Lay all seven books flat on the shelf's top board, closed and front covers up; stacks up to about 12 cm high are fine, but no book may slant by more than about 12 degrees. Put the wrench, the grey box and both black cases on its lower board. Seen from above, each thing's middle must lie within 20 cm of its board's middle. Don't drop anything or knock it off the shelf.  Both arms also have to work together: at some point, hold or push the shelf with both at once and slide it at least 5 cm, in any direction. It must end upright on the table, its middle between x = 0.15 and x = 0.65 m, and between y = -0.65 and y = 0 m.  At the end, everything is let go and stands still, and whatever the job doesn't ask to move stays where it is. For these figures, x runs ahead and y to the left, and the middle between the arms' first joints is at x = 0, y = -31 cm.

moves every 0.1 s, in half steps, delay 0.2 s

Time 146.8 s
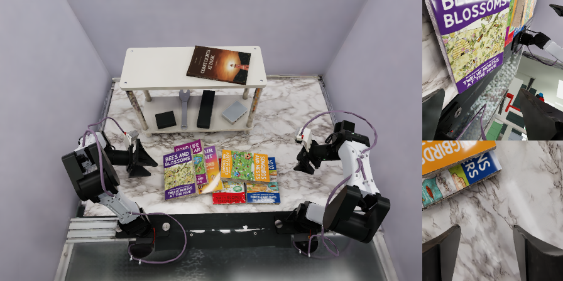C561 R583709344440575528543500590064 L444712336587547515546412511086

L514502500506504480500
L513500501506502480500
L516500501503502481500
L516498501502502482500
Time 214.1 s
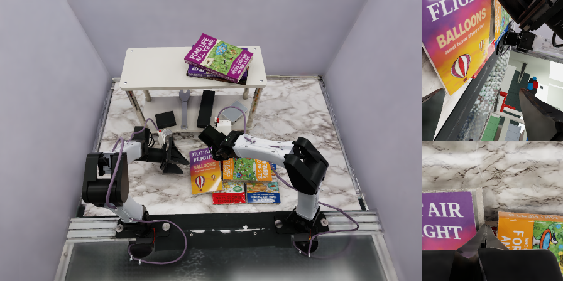C561 R509727359498585553600499505000 L474715340593536507535407506086

hold
R499494502
R497496501
R498496499
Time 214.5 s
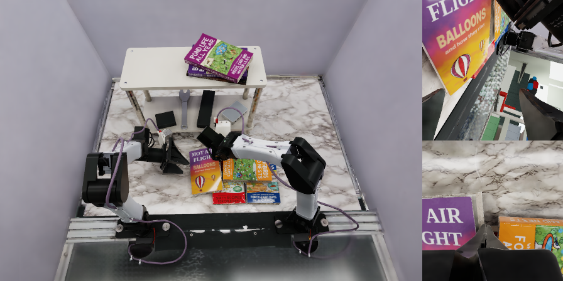C561 R509728360500584555600498504000 L474715340593536507535407506086

R498496499
R498496499
R498496499
R498496499
R498496499
R498496499
R498496499
R498496499
hold
R498496499
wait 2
R497496501
R514496497 L507510500
R528496494 L514524500500496500500
R542498489 L522536500
R555498488 L526546493497494501500
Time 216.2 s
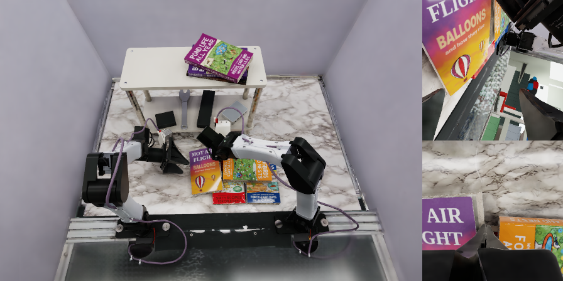C561 R509728360500584555600498504000 L475715341593535508535407505086

R557498489 L525546497497494501500
R566504490 L525544502500492500500
R570510490 L522532507502494501500
R574512488497498493500 L522520507
